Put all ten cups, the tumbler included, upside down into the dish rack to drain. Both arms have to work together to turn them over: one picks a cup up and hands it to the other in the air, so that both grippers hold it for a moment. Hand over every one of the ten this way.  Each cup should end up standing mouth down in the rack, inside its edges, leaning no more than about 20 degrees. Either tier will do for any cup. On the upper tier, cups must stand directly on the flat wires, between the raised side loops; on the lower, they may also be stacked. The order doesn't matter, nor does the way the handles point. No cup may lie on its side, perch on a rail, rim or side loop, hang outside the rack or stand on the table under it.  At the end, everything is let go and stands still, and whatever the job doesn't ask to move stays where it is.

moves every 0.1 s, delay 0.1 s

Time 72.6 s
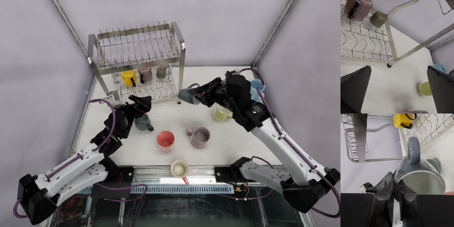C561 R513633348440529575527595485007 L465649351522508597564423491090

R486441504511503533493 L554438472483525446500
R495448507512504524493 L552439472481524448500
R499456506511503516493 L543451476483521459500
R500464504510502512493 L534462481486517468500
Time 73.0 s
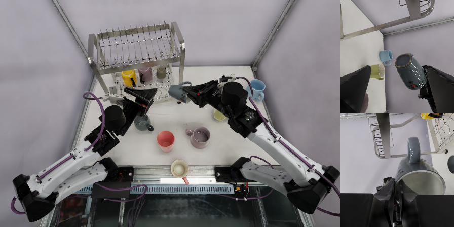C561 R509627349437516576509599487007 L477634346541504591523403494090

R500469503509502510493 L520475486491512479500
R500470503509502509493 L512483489495508487500
R500472502509501508493 L507482490498506492500
R499476501508501506493 L506483492500505494500
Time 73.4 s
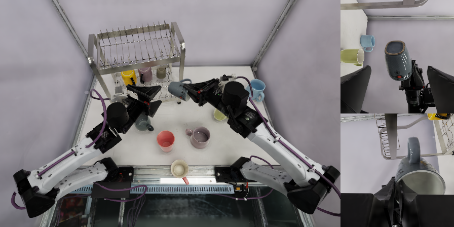C561 R509624349438511578504599489007 L483631344549505587505400503090

R499481500507500505493 L506483492501505496500
R500485500505500504493 L506482492502505496500
R500490500503500502493 L505484493502504497500
R500496500 L503490495502503498500
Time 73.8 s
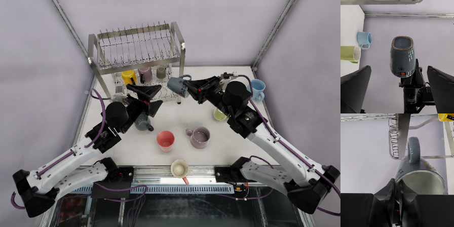C561 R509618350438503578499600495007 L484628343552504585502400503090

L501496497
hold
hold
hold
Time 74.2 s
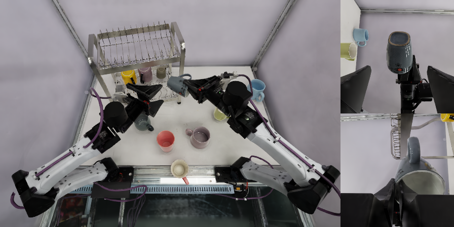C561 R509618350438503578499600495007 L485626342553503585501400503090

hold
hold
hold
hold
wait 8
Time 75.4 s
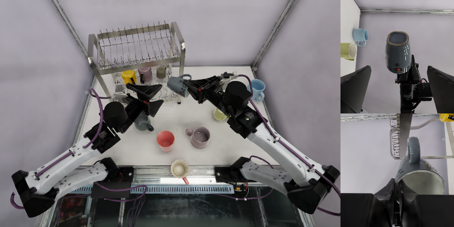C561 R509619350438504578499600495007 L485626342553503585501400502090

hold
hold
hold
hold
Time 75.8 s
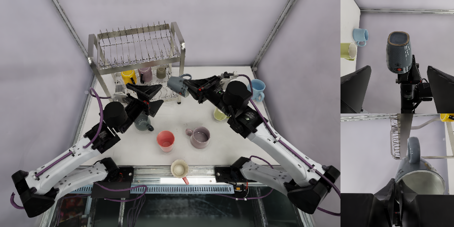C561 R509618350438504578499600495007 L485626342553502585501400502090

hold
L499494505505499495500
L499487508511498491500
L506490515513497488500
L512494521514497488500
L517493529510498491500
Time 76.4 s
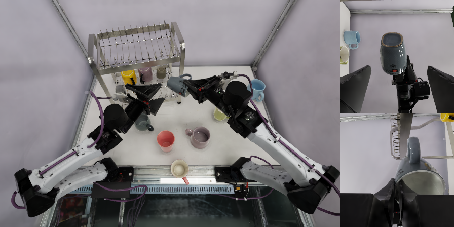C561 R509618350438504578499600495007 L486624343553491584494400494090

L519494531506498495500
L511489524504498496500
L509476516505500495500
L508470514506500494500
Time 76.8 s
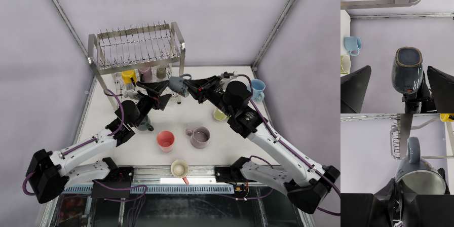C561 R509618350438504578499600495007 L492630353551490586494400493090

L510475515505500495500
L508485511503501497500
L507489510
L506487508
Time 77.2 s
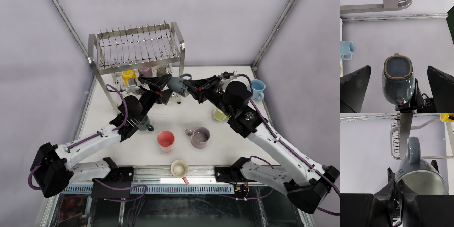C561 R509618350438504578499600495007 L494627357550486586491401490090

L506486507502501498500
L506491504501502499500
L506495502499502500500
L506498501498503500500
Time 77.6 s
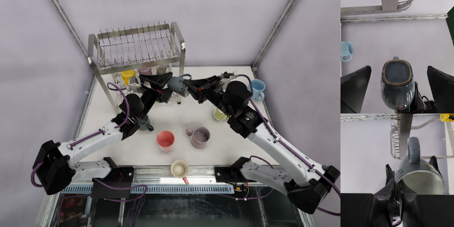C561 R509618350438504578499600495007 L495626358550486586490401489090

L507500501497503501500
L507501501497503501500
L507501501497502501500
L506501501497502501500
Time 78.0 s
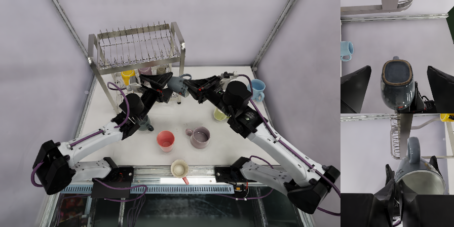C561 R509618350438504578499600495007 L496626358550486586491401489090

L506500501498502501460
L505499502498502500460
L505499502498502500460
L504499501498502500460
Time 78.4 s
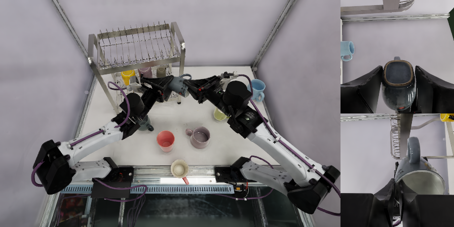C561 R509618350438503579499600495007 L496626358550487586491401490052

L504499499498502500460
L503500499499502500460
L503500498499502500460
R499501499 L502500499
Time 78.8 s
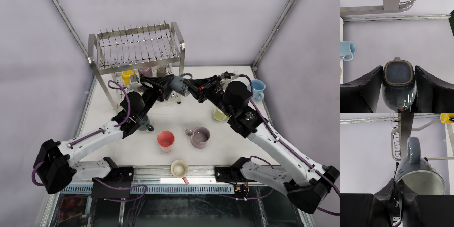C561 R509618350439503579498600494007 L496626359550488586492401491051

R499501499 L502500498
R499501499
R499501499
R499501499
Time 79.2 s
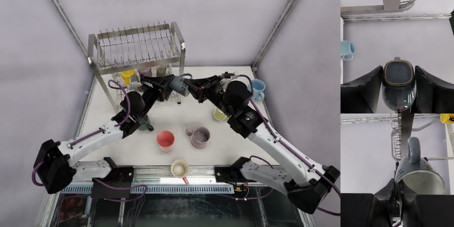C561 R509618350439503579498600494007 L496626359550488586492401491051

R499501499
R499501499
R499501499
R499501498
R498501498
R499501499
hold
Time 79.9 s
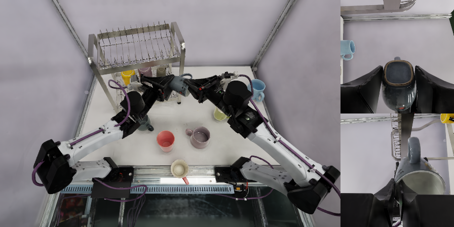C561 R509618350439503579498600494007 L496626359551489585492401492051

hold
hold
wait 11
R499501499500499500523
R499501499500499500523
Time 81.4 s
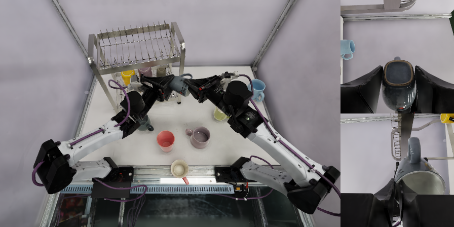C561 R509618350439503579499600495008 L497626359551489585492401492051

R499501500499500501520
R503503504497504502500 L496494503502497498490
R504503506496504503500 L495493504503496498490
R504503506496504503500 L495493504503496498490
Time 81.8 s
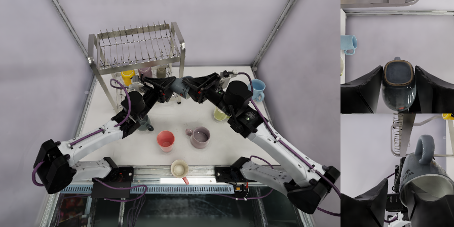C561 R508617348435502576501600498029 L498628358554491584493400494051

R504503505496504503500 L495494504503496498490
R507503503497504502500 L496494503502497498490
R509503501497503501500 L496495503502497498490
R523504493498502500500 L497496502502498499490
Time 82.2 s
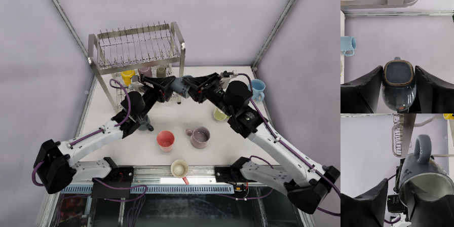C561 R509617349436501577498600497029 L497627358553490584492401493051

R535506486 L498497501
R547517484495503493509 L495493502504498505490
R549530486492504487509 L492488502507498512490
R543556500484506473506 L484472502515496524490
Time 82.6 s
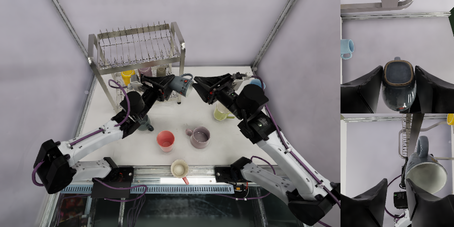C561 R520612345440497580495600500034 L497626358552488585493401490051

R537581514477508461500 L477455502521495533490
R534593522472507451500 L469439501528494540490
R535599525469506446500 L466435497531495545490
R540600523467503443500 L469444496530495550490
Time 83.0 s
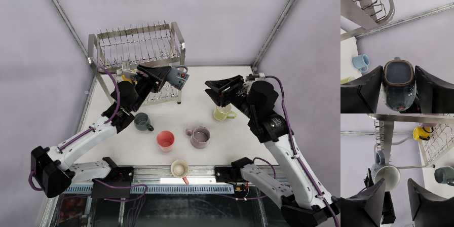C561 R531626349452524584523596485037 L490612361549484586521407471051

R547597520466501442500 L472456497528495554490
R551592516465496442500 L473464499526494556490
R554586513464492444500 L474468500525493557490
R554581509463488447500 L475472502524493555490
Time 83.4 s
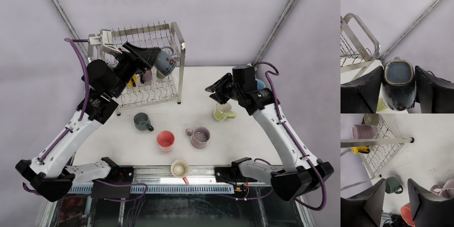C561 R540651361476567570564565460037 L480589361549476584559438448051

R554577506461486451500 L477475503523493554490
R547560498467487460500 L482487503517495545490
R541543492473488469500 L487495502512496536490
R532523484481492479500 L494508500505499525490
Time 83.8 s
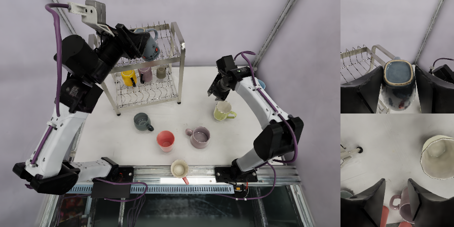C561 R549672369502589545587520455037 L472575362550476583582483445051

R525508484488495487500 L498513500500501516490
R519503485491497491500 L499513499498502510490
R516505486492499493500 L499509499498502506490
R515505486492499494500 L499505497499502504490
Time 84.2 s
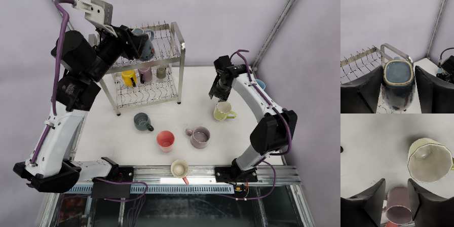C561 R553675368509592539591509459037 L472576363552481583584496446051

R514505487493500494500 L499504497499502504490
R512505489493500495500 L499503497499501503490
R508504491495500496500 L499501497
R504503494496500498500 L499498497
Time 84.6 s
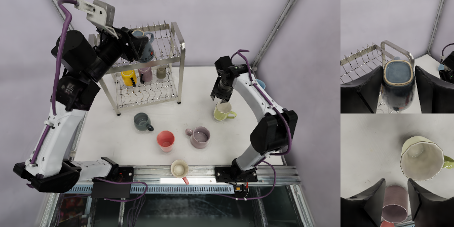C561 R556675366512593536591503459037 L471578363554484583584499445051

R502502497 L499498498
L499498499
L499498499
L499498499
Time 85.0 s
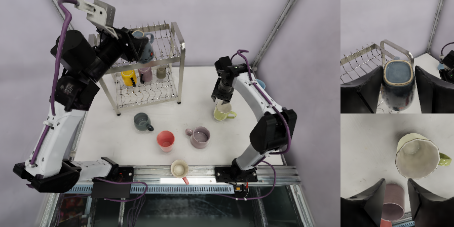C561 R557676365514593533591500459037 L472578362554484582583499445051

L499498499
L499498499
L499498499
L499498499
L499498500
hold
L499498499
L499498499
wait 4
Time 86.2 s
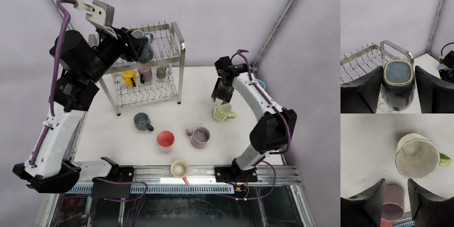C561 R557676365514593533591501459037 L471577362554484582583499445051

hold
L503500506
L504501512
L509502526501499499490
L514504539
L513506539501498499490
L514508542501497499490
L513505541502497499490
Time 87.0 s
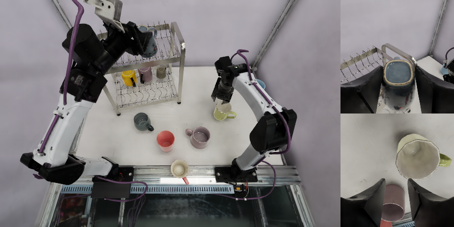C561 R557676365514593533591501459037 L475579371553484583584499446051

L511498537504497498490
L511498541504497498490
L511500543503496498490
L509500540503496498490
